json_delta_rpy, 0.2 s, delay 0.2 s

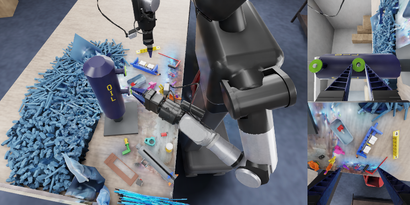R 261 -318 207, 0 0 -100, 0 -100 0, 103. L 345 15 265, 78 -62 0, 0 0 -100, 37. Camera 278 469 887, -3 -53 -85, -100 5 0

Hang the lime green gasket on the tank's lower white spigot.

{"left": {"position": {"x": -4.3, "y": 0.6, "z": 0.0}, "grip": 0.00}}
